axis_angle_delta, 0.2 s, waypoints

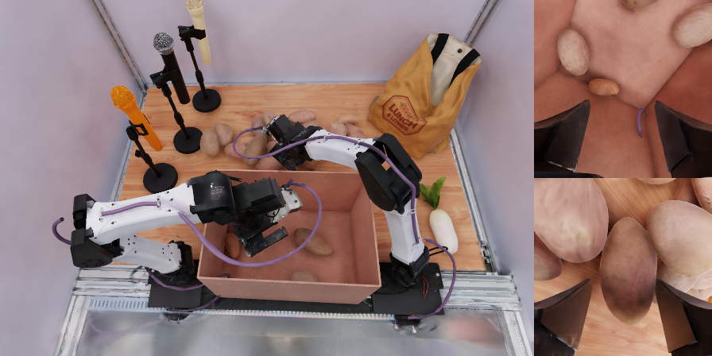R 377 -37 45, 58 1 -82, 61 -67 42, 79. L 61 94 186, 16 -29 -94, -89 -46 -1, 80. Camera -200 15 947, 48 6 -88, 3 -100 -5

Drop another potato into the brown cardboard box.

right position: 0.5 -0.2 -0.4; rotation: 0.27 0.76 0.59 0.5; gripper: 7.9
left position: 0.0 0.0 0.2; rotation: -0.92 -0.22 0.33 0.5; gripper: 8.0
